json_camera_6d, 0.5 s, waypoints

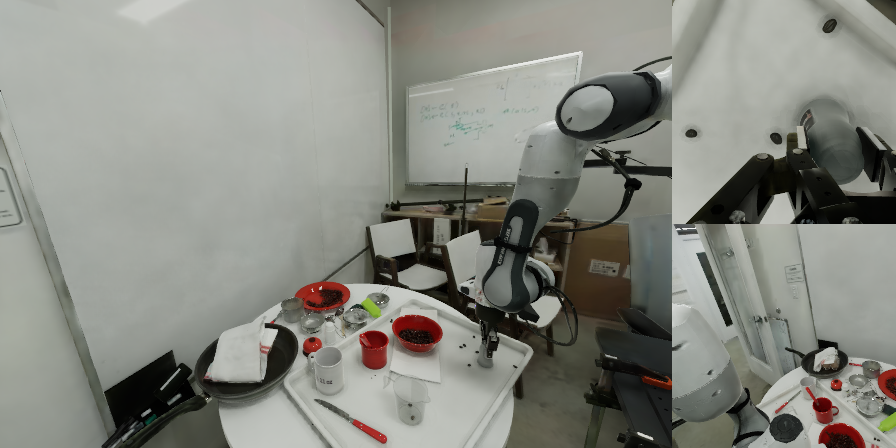R 453 379 812, 7 97 25, -29 26 -92, 36. Camera 649, -6 -97 -25
{"arm": {"position": [0.453, 0.379, 0.812], "rotation": [0.955, 0.011, -0.297, -0.290, 0.257, -0.922], "gripper": 0.036}}

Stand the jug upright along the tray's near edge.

{"arm": {"position": [0.454, 0.380, 0.812], "rotation": [0.955, 0.011, -0.297, -0.290, 0.257, -0.922], "gripper": 0.066}}
